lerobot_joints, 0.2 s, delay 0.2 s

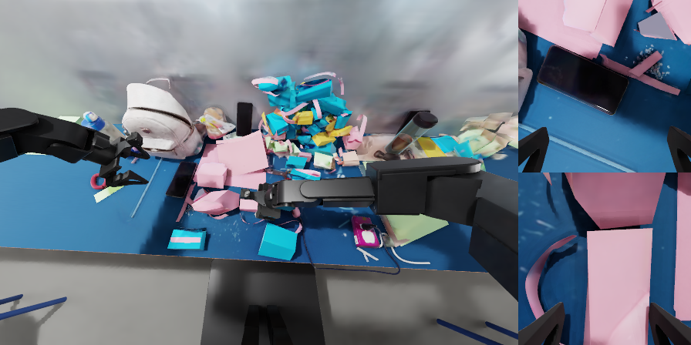R joints -47 25 100 -97 -39 0 42, 407 26 48, 12 46 -88, 99 -8 10, 65. L joints 64 -72 -90 85 50 -51 -25, 475 376 176, 12 -40 -91, -96 -29 0, 90. Torso joints 38. Base. Camera 218 26 602, 50 0 -87, 1 -100 0
{"right_j1.pos": -47.0, "right_j2.pos": 24.6, "right_j3.pos": 100.0, "right_j4.pos": -96.9, "right_j5.pos": -39.3, "right_j6.pos": -0.3, "right_j7.pos": 42.4, "right_grip.pos": 65, "left_j1.pos": 64.2, "left_j2.pos": -72.0, "left_j3.pos": -89.5, "left_j4.pos": 85.3, "left_j5.pos": 49.9, "left_j6.pos": -50.8, "left_j7.pos": -24.6, "left_grip.pos": 90, "t1.pos": 38.0, "forward.pos": 0.0, "left.pos": 0.0, "turn_left.pos": 0.0}

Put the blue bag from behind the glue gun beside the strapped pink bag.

{"right_j1.pos": -53.2, "right_j2.pos": 32.6, "right_j3.pos": 96.8, "right_j4.pos": -109.3, "right_j5.pos": -45.0, "right_j6.pos": -0.5, "right_j7.pos": 49.4, "right_grip.pos": 100, "left_j1.pos": 64.2, "left_j2.pos": -72.0, "left_j3.pos": -89.5, "left_j4.pos": 85.3, "left_j5.pos": 49.9, "left_j6.pos": -50.8, "left_j7.pos": -24.6, "left_grip.pos": 92, "t1.pos": 38.0, "forward.pos": 0.0, "left.pos": 0.0, "turn_left.pos": 0.0}
